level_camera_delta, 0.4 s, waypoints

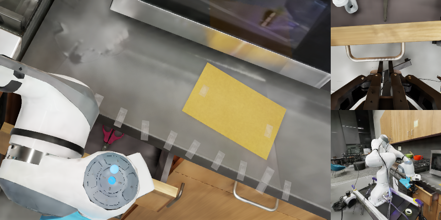R 139 946 268, 5 98 20, 94 2 -33, 13. Camera 1008, 27 86 43, 95 -30 0

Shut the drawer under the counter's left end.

R525506569526497489501
